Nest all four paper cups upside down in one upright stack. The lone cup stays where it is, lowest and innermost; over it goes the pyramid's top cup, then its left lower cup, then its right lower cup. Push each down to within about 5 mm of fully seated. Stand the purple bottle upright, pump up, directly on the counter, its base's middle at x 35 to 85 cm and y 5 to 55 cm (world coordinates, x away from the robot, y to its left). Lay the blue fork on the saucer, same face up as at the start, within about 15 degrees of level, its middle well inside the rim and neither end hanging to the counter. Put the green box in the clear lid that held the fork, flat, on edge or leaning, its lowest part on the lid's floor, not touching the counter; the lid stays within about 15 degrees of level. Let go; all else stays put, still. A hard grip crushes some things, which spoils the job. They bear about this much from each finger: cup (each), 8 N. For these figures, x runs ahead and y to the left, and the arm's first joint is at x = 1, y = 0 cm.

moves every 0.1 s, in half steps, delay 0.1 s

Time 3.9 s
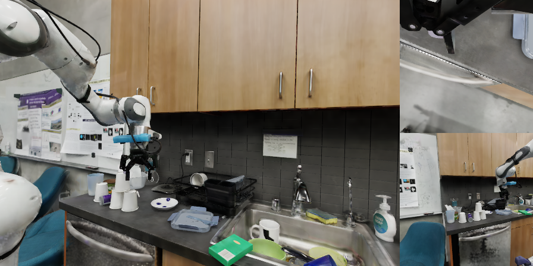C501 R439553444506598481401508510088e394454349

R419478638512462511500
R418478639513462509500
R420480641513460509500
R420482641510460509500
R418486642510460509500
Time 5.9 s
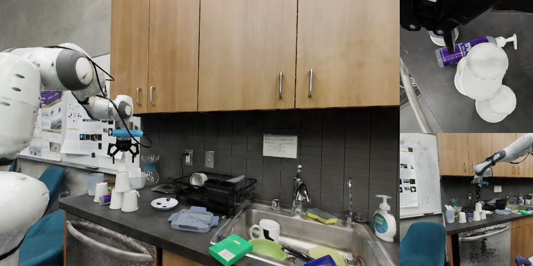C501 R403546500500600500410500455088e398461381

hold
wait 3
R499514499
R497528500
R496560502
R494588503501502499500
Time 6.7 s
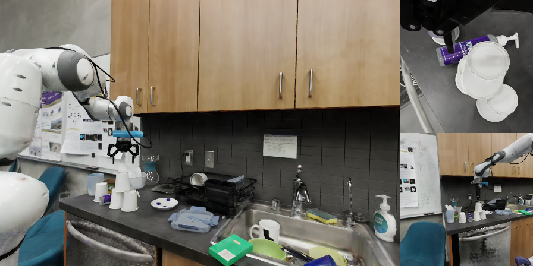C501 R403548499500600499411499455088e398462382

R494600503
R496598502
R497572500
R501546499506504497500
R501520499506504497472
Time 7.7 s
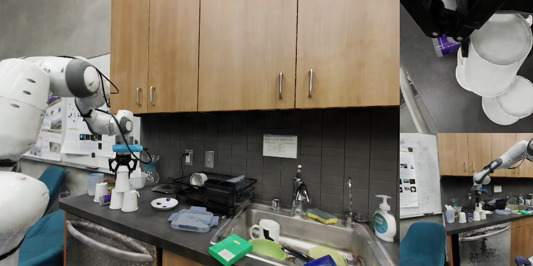C501 R402565500498600498411497455060e399465387

R503494497504504496500
R503484494
R486470503
R471458514
R441464535
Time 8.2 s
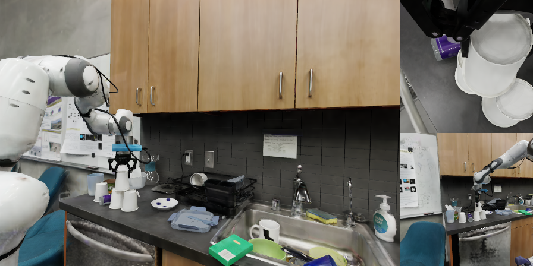C501 R401563501498600500410498457060e399465387

R414472552
R398486567
R391500580
R395510585
R402514589
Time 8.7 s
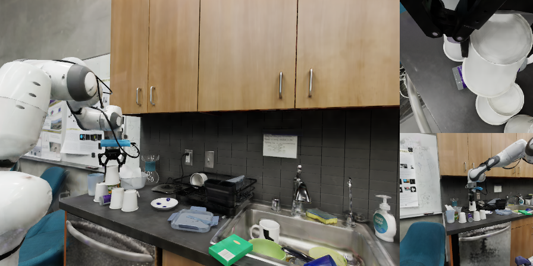C501 R383559509499600502410500456060e395467391

R425514575
R446510565
R474504544
R494500530
R505496518
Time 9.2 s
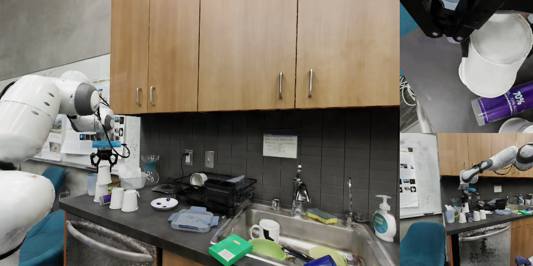C501 R369561519499600501410499456060e391475401

R509494511
R507496507
R507496504
R504498504
R502500504
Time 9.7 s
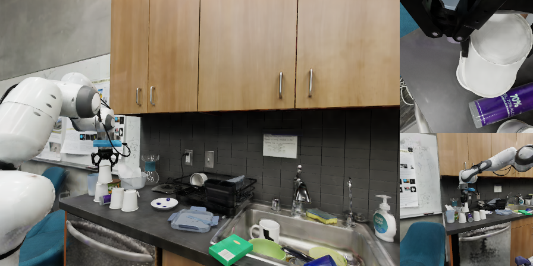C501 R370561521500600500410500457060e391477403

hold
hold
hold
hold
hold
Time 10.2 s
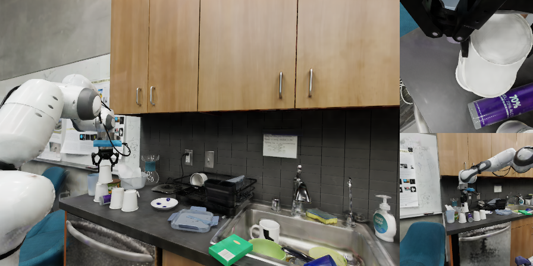C501 R370561521500600500410500457060e391478404

hold
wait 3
R494502503
R488504508
R474510519
R463516531
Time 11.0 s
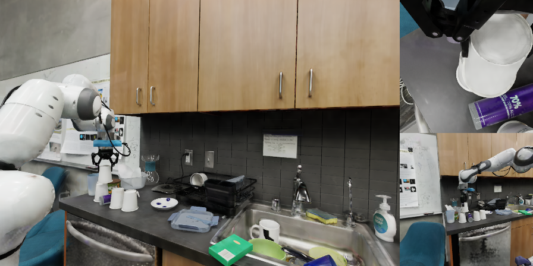C501 R369561521500600500410500457060e391479405

R465538533
R470558530
R481584523
R490598520
R492596520
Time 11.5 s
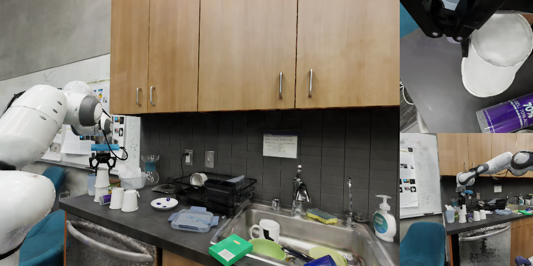C501 R365567524500600498410499457060e390483408

R494588516
R496564510
R497542506
R499520504506500497528
R499510504506500497528
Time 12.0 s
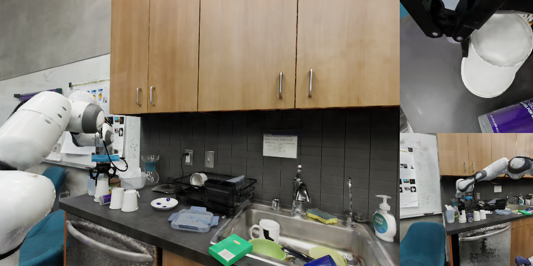C501 R364581526499600497410498457062e390489413

R499506501506500497525
R499506501504500498516
R499488501504500498507
R499472501
R511442491
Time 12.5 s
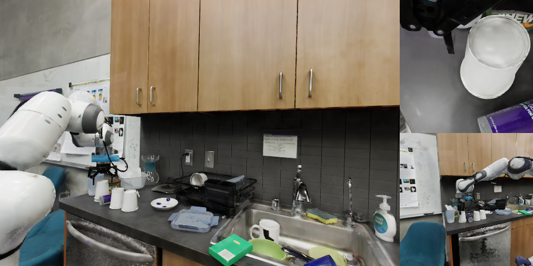C501 R364581526499600498410498457088e390488412

R522416482
R555420455
R585436429
R611468403
R621494389
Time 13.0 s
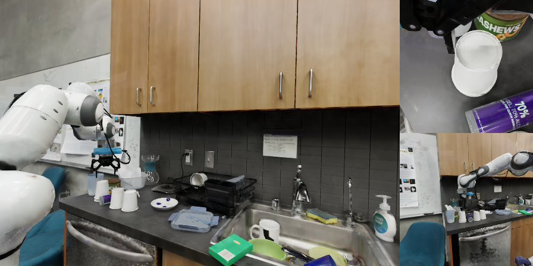C501 R371570524501600501409501458088e392482407

R618512386
R613522386
R586522400502496504500
R563516417503496506500
R532506442503498506500
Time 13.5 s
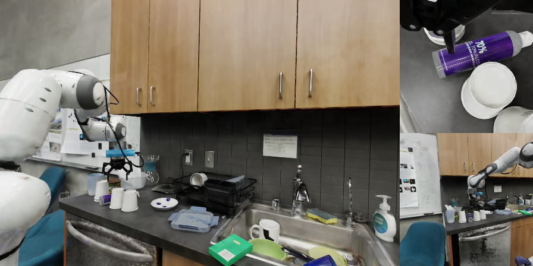C501 R393573509503600498410502457088e398471396

R510498463503498506500
R499494477503498506500
R494494486505498507500
R494496489505498507500
R494498492505498507500
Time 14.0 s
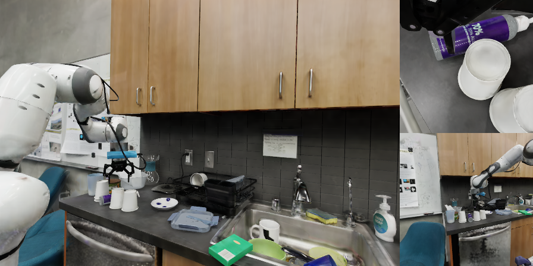C501 R396573504502600498410502457088e399468392

R500496492
R500496494
R500496497
hold
hold
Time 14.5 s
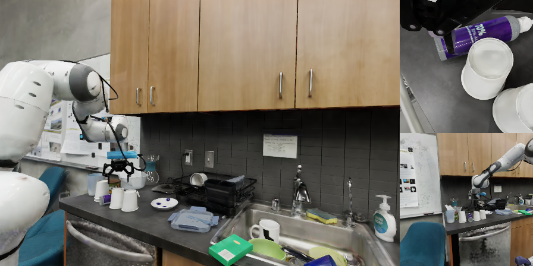C501 R396573502500600500410500457088e399466390

hold
R500504503
R500502503
R500502503
R499502504
R499502504
R499502504
R500514503
R500524503
R499550501
R499570501
R499576501
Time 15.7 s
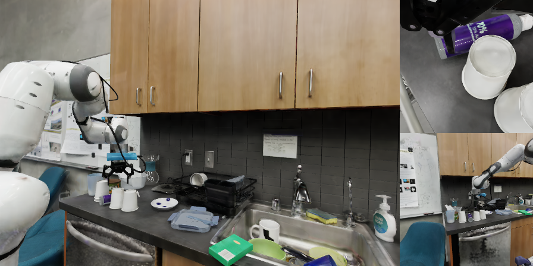C501 R396576502499600501410500457088e399467390

R500574503
R502554504
R504536504
R504516504498500496472
R504506504500498494472
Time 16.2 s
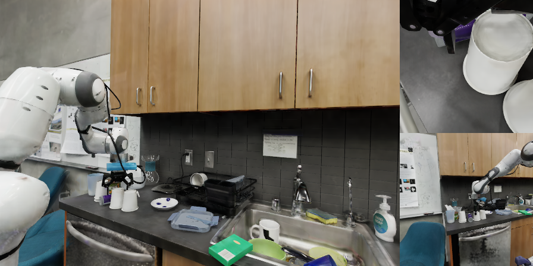C501 R395587502498600500410498457087e400470394

R504502504500498494476
R504500504500498494486
R506500503500500494495
R506502503
R506484503
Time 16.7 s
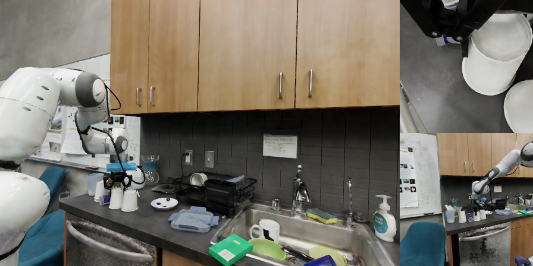C501 R395587502498600500410498456061e400470395

R504468504
R500428506
R497392503
R482366508
R462356514
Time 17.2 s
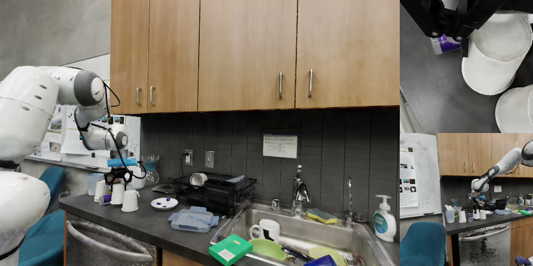C501 R396580504500600501410501456061e399469393

R436370528
R415390542
R398428558
R390460570494502503500
R389492582494502503500
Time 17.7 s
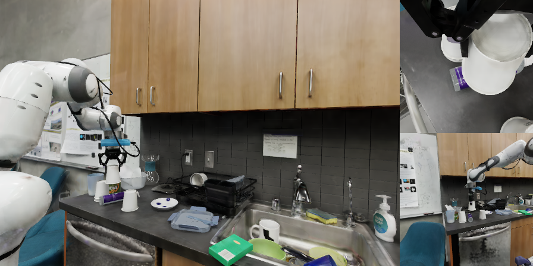C501 R386558509501600502411502455061e396467391

R390510589496504502500
R413516580496504502500
R433514566494504500500
R462506544494504500500
R484500529496504502500
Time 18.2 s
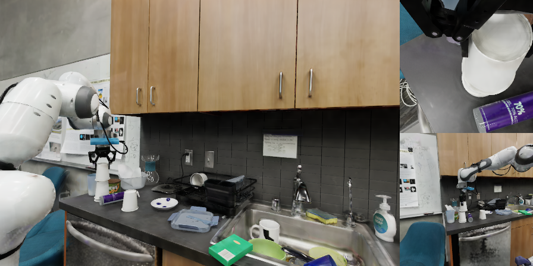C501 R365558522501600502411502455061e390477403

R498494517496504502500
R503492508496504502500
R503492503
R503494500
hold
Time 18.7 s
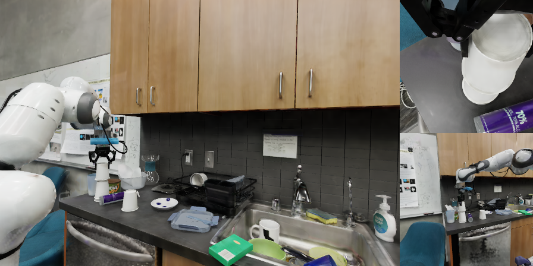C501 R364558525501600501411501455061e389481407

hold
hold
hold
hold
hold
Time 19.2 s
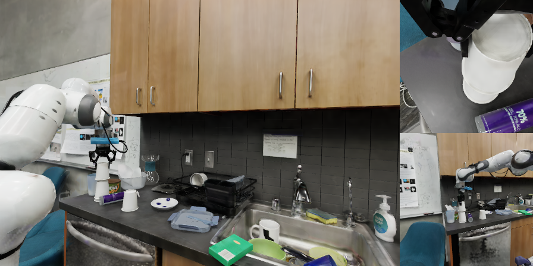C501 R364558525500600500410500456061e389482408

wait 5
R500508497
R501516499
R500538500
R500562500
R501586501
R500602503
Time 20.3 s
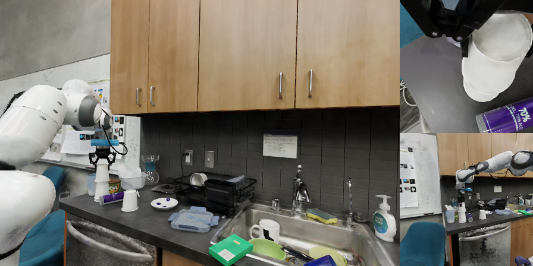C501 R364562525500600499410500456061e390483409

R503596503
R503584503
R504558501
R504536501
R504518501506502500528
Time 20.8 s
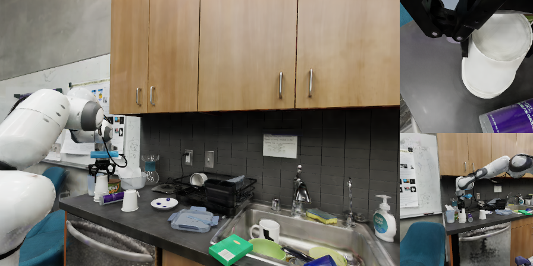C501 R364577525500600498410499456061e390487411

R504508501506502500528
R504506501504502498525
R506504500504500498515
R506488500504500498506
R507472498
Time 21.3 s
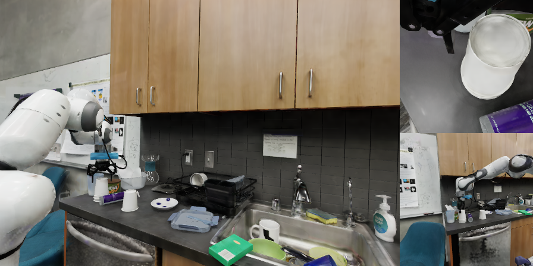C501 R364578525500600499410499456089e390487411

R516442488
R528416482
R558420458
R585434437
R608464418
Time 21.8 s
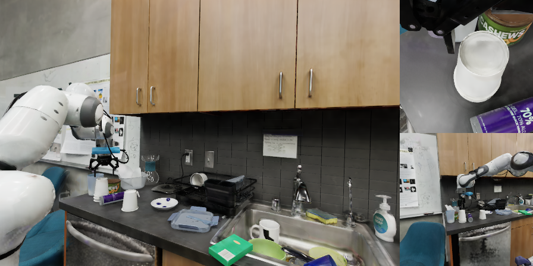C501 R368569526501600502410502457088e391482408

R618488405494498503500
R619508400496496504500
R616520400497496506500
R612524402500496506500
R609524402500496506500
